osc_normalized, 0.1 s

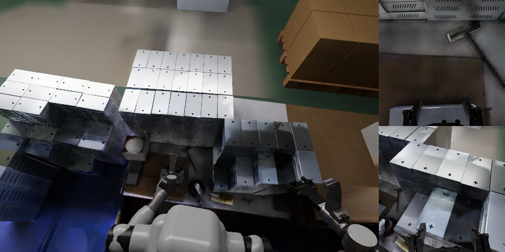R 257 -444 571, 76 29 -58, 37 -93 2, 70. L 400 120 66, 57 -1 -82, 0 -100 1, 69. Camera 80 16 1359, 46 2 -89, 8 -100 2

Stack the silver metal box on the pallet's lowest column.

[0.000, 0.000, 0.000, 0.000, 0.000, 0.000, -1.00, -0.009, 0.001, -0.088, 0.003, 0.006, -0.005, -0.99]
